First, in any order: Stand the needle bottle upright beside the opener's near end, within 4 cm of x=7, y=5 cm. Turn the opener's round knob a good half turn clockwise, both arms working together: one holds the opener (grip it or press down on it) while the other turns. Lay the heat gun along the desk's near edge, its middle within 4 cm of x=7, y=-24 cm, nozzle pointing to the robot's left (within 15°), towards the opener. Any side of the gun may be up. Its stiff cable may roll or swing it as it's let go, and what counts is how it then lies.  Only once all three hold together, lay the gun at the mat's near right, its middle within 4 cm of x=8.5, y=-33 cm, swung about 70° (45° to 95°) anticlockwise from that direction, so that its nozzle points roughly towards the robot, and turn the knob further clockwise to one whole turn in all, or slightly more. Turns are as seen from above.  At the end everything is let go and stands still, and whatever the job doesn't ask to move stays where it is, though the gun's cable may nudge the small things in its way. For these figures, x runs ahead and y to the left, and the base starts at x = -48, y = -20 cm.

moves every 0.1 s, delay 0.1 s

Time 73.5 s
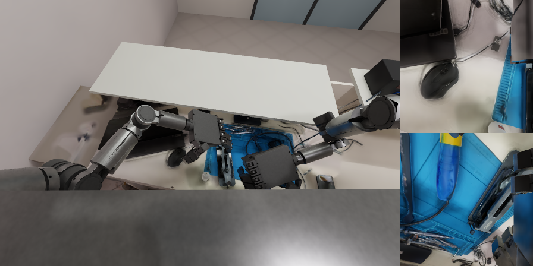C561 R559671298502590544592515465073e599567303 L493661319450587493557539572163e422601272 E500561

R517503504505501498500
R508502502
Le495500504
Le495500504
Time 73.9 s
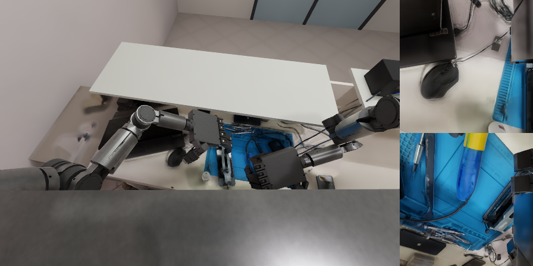C561 R566672300505586550593515465073e602567303 L493661319450587493558539572163e422601272 E500561

hold
hold
hold
hold
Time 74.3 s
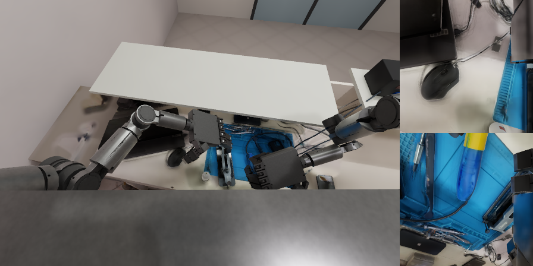C561 R566672300505586550593515465073e602567303 L493661320450586494558538572163e421601273 E500561

hold
hold
hold
R501509499500500500494
R502517497500499500494
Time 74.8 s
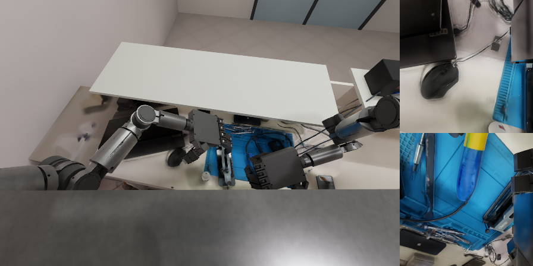C561 R566673300505586550592515465072e602568303 L493661319450587494558539572163e421601273 E500561

R502524496500498500495
R503530495499498500500
R503524495
R501516497500499501500
